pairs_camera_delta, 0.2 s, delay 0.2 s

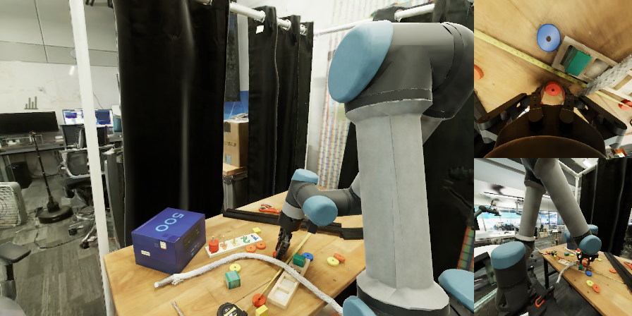R 147 326 809, -24 93 29, -19 25 -95, 41. Camera 541, -2 -97 -25

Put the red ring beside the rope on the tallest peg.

position x=+0 y=+0 z=+0 grip=-16
